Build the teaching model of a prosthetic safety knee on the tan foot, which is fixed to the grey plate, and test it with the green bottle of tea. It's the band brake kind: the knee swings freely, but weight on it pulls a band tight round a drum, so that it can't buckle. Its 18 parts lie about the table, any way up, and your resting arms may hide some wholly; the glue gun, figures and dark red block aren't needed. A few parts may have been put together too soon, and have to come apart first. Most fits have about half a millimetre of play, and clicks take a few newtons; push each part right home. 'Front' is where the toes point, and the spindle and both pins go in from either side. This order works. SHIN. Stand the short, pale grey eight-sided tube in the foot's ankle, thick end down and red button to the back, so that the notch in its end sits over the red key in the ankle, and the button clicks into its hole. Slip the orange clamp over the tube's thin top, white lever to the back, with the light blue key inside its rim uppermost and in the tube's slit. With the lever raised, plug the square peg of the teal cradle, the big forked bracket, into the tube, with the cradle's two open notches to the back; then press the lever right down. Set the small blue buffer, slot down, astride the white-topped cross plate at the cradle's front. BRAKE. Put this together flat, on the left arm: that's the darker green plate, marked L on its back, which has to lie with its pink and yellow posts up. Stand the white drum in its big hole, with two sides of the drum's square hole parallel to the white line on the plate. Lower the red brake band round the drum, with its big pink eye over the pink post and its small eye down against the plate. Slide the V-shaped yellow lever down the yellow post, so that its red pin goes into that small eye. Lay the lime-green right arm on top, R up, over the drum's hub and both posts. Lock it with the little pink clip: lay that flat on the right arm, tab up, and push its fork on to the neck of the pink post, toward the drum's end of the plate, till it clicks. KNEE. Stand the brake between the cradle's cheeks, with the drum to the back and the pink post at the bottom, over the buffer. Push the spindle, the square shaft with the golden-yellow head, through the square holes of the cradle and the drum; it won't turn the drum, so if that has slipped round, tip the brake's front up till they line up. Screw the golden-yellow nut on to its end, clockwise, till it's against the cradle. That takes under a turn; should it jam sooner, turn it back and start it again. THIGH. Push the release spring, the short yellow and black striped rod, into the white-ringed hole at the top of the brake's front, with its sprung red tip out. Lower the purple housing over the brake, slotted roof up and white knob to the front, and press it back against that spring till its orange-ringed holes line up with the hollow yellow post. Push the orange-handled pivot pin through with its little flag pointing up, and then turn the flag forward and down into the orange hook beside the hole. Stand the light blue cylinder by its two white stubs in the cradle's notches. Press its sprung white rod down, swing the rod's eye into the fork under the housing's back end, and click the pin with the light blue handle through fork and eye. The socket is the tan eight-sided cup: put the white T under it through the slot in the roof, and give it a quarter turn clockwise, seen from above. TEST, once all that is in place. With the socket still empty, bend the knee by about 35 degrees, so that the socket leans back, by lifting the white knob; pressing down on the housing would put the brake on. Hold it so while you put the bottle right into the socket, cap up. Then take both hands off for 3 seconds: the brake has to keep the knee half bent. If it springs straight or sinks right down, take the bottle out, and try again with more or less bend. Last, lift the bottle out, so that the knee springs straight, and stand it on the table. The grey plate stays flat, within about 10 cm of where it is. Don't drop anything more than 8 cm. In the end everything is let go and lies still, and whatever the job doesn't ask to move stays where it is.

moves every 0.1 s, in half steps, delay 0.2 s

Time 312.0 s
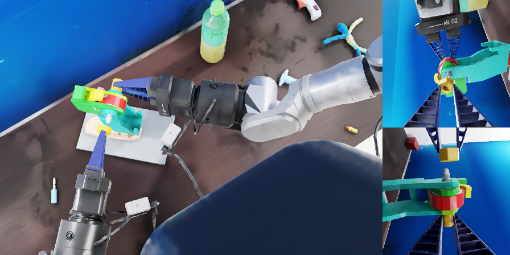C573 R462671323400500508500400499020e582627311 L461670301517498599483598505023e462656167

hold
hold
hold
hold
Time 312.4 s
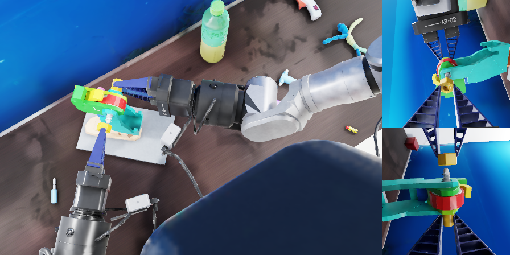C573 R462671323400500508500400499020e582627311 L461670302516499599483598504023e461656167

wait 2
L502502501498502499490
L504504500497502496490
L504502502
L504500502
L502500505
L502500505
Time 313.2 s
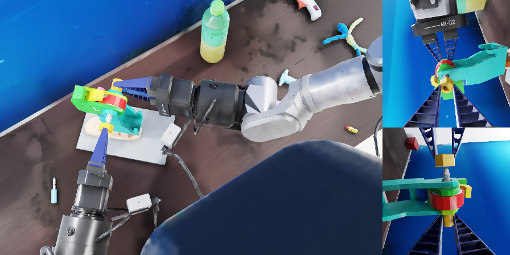C573 R462671323400500508500400499020e582627311 L461671302517500598484599503023e460656168

L501500507
L502500505
L502500505
L502500505
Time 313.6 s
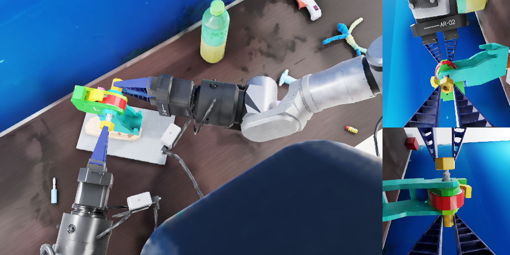C573 R462671323400500508500400499020e582627311 L462671303517500598484599503023e460656169

L501500507
L501500507
L501500507
L501500507
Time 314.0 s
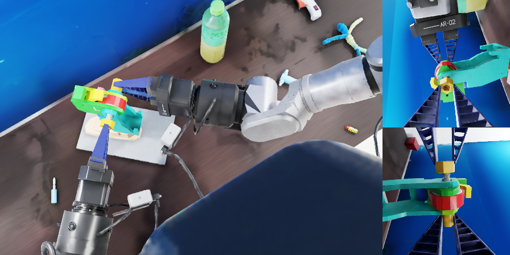C573 R462671323400500508500400499020e582627311 L462671304518500598484599503023e460657169

hold
hold
hold
hold
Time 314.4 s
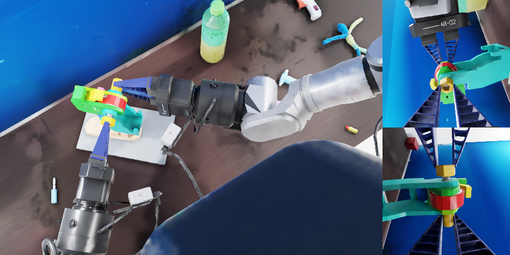C573 R462671323400500508500400499020e582627311 L462671305518500598484599503023e459657170

hold
L501500503500502500490
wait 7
L499500502506500529490
L499500502511500561490
L499502502514498569490
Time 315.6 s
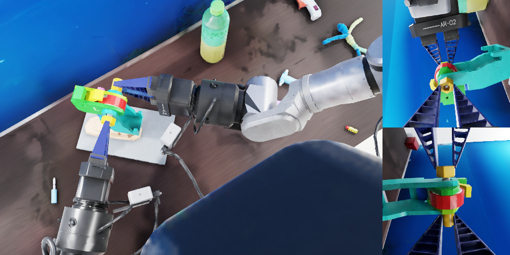C573 R462671324400500508500400499020e582627311 L462671305518500598479598504024e460657171

L499500502514498569490
L499500502512498568490
L499500502514500569490
L499500502514500569490
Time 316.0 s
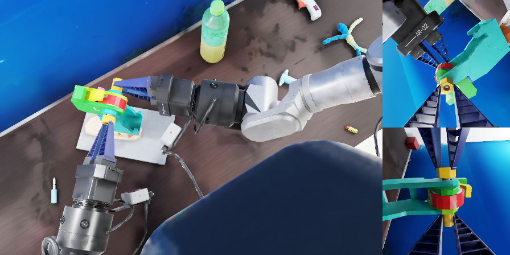C573 R462671324400500508500400499020e582627311 L462671306518500598435575512024e465659173

L496500503514500569490
L497498501514498569490e502502505
L499500502514498569490e496500505
L499500502511500570490
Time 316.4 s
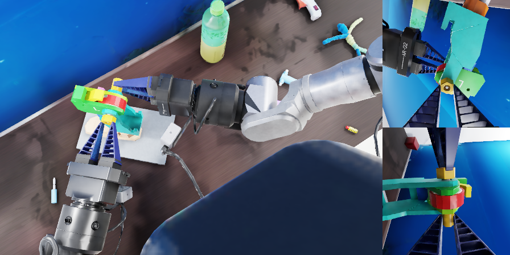C573 R462671324400500508500400499020e582627311 L462672306518500598406530517024e469660175

L498500504511500570490
L498498504514500569490
L499498502514500569490
L499498502513500570490e490500502
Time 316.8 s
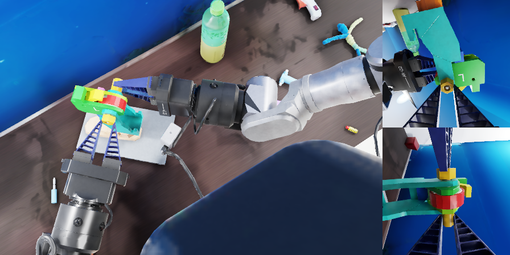C573 R462671324400500508500400499020e582627311 L462672306518500598404478518024e468660175

L500498504513500570490e485498499
L501498503514500569490
L501498503514500569490
L500498500514500569490
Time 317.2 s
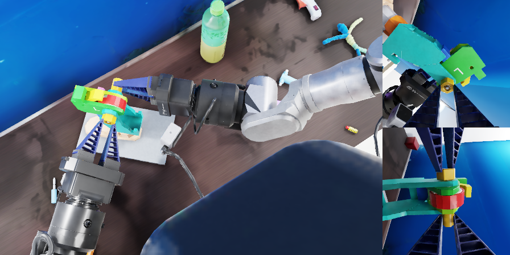C573 R462671324400500508500400499020e582627311 L461672306518500598429431513024e468660176

L500498500513500570490e487496494
L500498500513498570490e480496490
L502498501513500570490
L502498501514500569490
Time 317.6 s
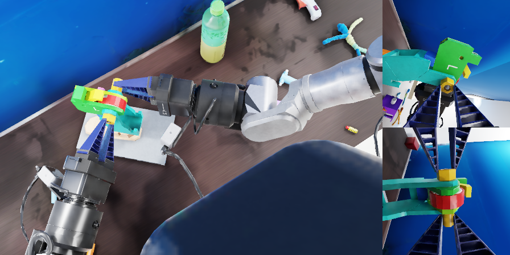C573 R462671324400500508500400499020e582627311 L461671306518500598473404505024e468660176

L502498501513500570490
L500500500500500500490
L500500500500500500490
L502500501502500519490
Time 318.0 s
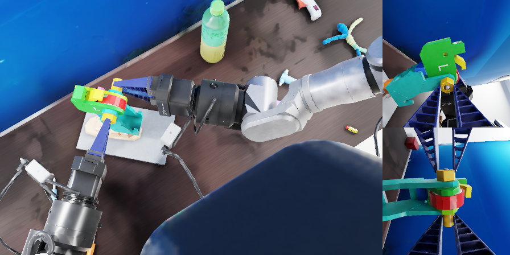C573 R462671323400500508500400499020e582627311 L461671307518500598515401497024e467660176

L500500500502500510490
hold
hold
hold
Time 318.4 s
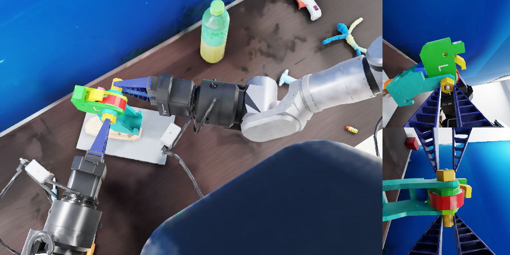C573 R462671323400500508500400499020e582627311 L461671307518500598519402496023e467660176

hold
L500500500502500510490
L500498500504500520490
L500498500504500524490
L500498500504500524490e479494492
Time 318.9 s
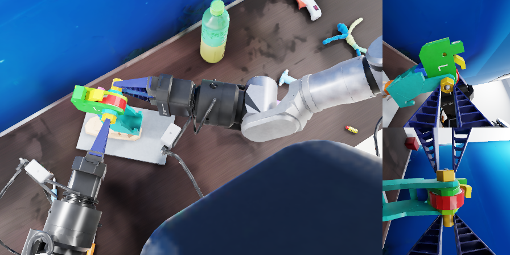C573 R462671323400500508500400499020e582627311 L461671307518500598524403495023e467660176

L500498500505500522490e476494491
L500498500505500522490
L500500500505500522490
L500498500504500524490
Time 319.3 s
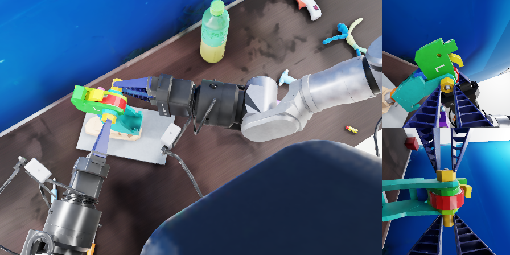C573 R462671323400500508500400499020e582627311 L461671307519500598540409492023e465660175

L500498500504498524490e487496494
L500498500504498524490e486496493
L500500500505500522490
L500500500504500524490
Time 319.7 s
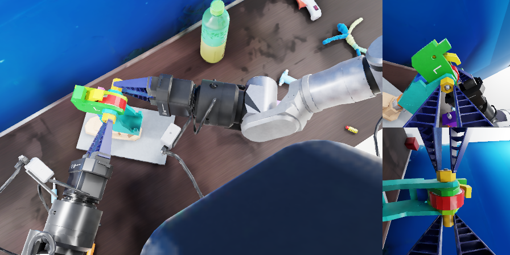C573 R462671323400500508500400499020e582627311 L461671307518500598553416490023e464659175

L500500500503500512490
hold
Le490498497
Le490498497
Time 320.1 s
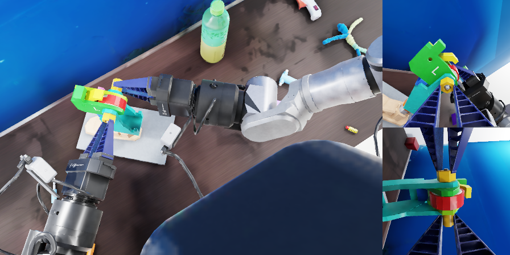C573 R462671323400500508500400499020e582627311 L461671307518500598565425488023e464659174

hold
hold
hold
L500498500500500509490
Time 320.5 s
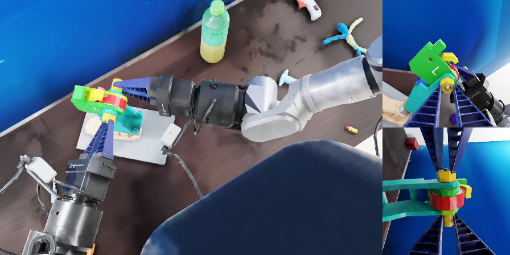C573 R462671323400500508500400499020e582627311 L461671307518499598565425488023e463659174

L499498502502500519490
L499498502504500524490
L499498502505500522490
L500498500505500522490
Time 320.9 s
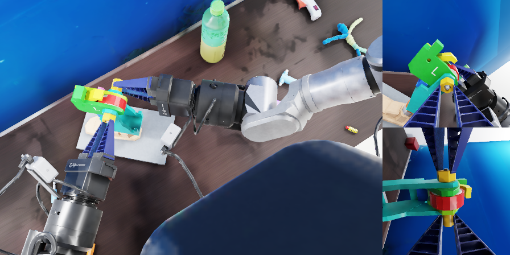C573 R462671323400500508500400499020e582627311 L461671307518500598569429487023e463659174

L500500500505500522490
L500500500505498522490
L500498500503498521490
L500498500503500521490
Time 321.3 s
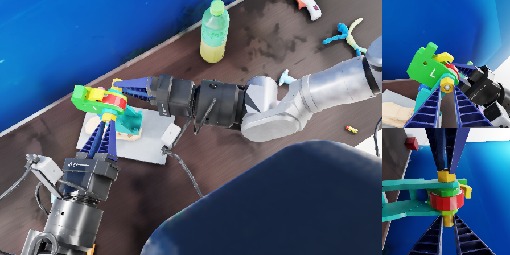C573 R462671323400500508500400499019e582627311 L461670307518500598582444485023e464659174

L500500500505500522490
L498500499503500512490
hold
hold
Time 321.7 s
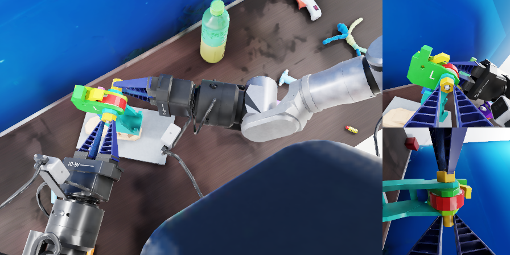C573 R462671323400500508500400499019e582627311 L462670307518500598589458484023e465659174

hold
L500500500500500500514
L500500500500500500512
L500500500500500500510
hold
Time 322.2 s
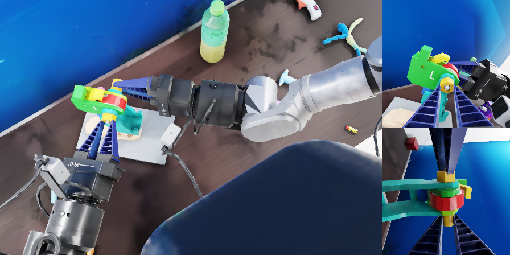C573 R462671323400500508500400499019e582627311 L462670307518500598589458484029e465659174

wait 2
L497500501492500452500
L497500501483500405500
L500504500480500393500
L502504501480500393500
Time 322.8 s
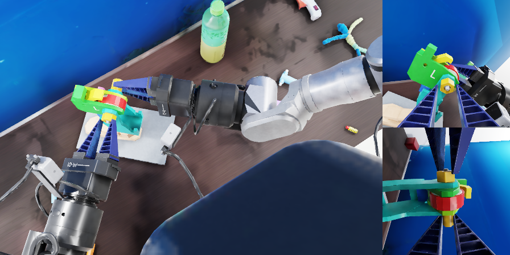C573 R462671323400500508500400499019e582627311 L461670307518500598576436486034e464659174

L502504501478500392500
L500504500478500392500
L502504501480502393500
L502506501480502393500
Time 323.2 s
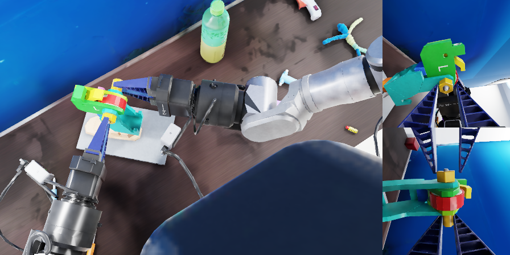C573 R462671323400500508500400499019e582627311 L461670307517500598504400499034e459658174

L502506501480500393500
L504504500479500390500
L504504500487500438465
L502504501497500488465
